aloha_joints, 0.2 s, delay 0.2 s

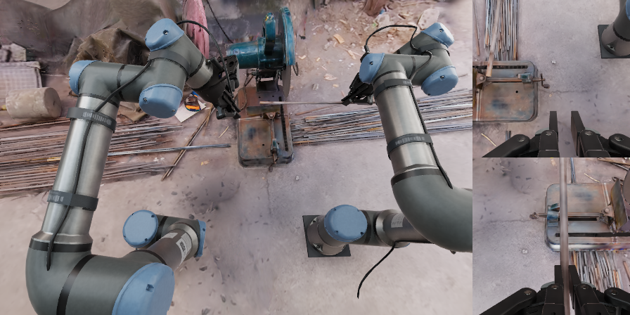R joints -96 -79 -104 -90 120 -97, 399 -374 456, 1 49 -87, 100 0 0, 8. L joints -99 -66 -99 -99 61 79, 278 19 563, 0 -50 -87, -100 1 0, 15. Camera -196 35 1200, 46 -2 -89, -3 -100 1
[-1.734, -1.150, -1.735, -1.733, 1.057, 1.373, 0.17, -1.673, -1.385, -1.807, -1.577, 2.088, -1.700, 0.09]

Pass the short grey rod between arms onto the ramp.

[-1.734, -1.150, -1.735, -1.733, 1.057, 1.373, 0.17, -1.910, -1.661, -1.898, -1.297, 2.004, -1.950, 0.00]
